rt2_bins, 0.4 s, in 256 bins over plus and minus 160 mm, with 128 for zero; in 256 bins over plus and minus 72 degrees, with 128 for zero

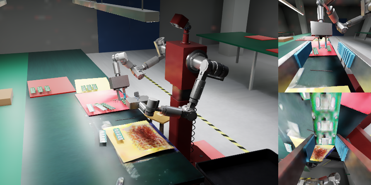R 424 -127 129, -6 37 -93, -95 -30 -5, 41. L 409 60 215, 0 -100 1, -100 0 0, 57. Camera 952 1678 860, -32 -88 -34, -94 34 0

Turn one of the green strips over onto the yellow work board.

0 123 168 168 175 139 121 155 128 128 128 128 128 128 57
